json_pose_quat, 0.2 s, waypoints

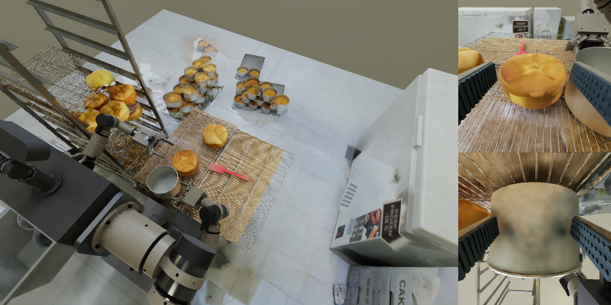R 245 -122 60, 4 90 -44, -100 4 0, 74. L 384 3 132, 10 -95 -29, -99 -10 0, 76. Camera 47 -521 1036, 45 24 -86, 48 -88 1
{"right": {"position": [0.245, -0.122, 0.060], "rotation": [0.383, -0.587, 0.612, 0.366], "gripper": 0.074}, "left": {"position": [0.384, 0.003, 0.132], "rotation": [0.398, 0.597, -0.538, 0.443], "gripper": 0.076}}

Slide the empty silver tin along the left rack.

{"right": {"position": [0.245, -0.106, 0.061], "rotation": [0.382, -0.587, 0.612, 0.367], "gripper": 0.076}}
